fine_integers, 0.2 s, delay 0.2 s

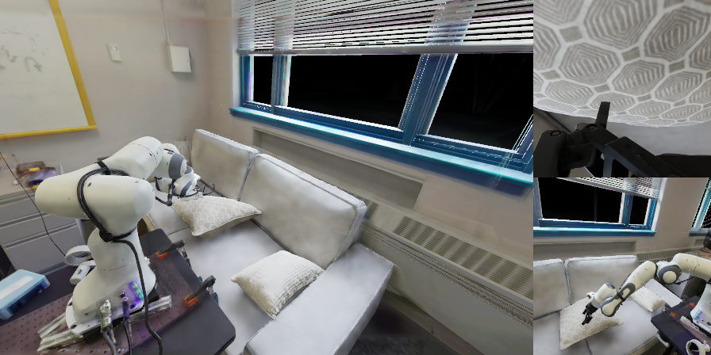R 476 658 198, 18 47 -86, -94 35 -1, 85. Camera -9 -603 998, 62 65 -44, 73 -68 4
47587,65762,19760,-15336,21936,4062,8480

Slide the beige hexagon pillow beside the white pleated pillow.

47452,65613,17803,-15367,21968,4081,8480
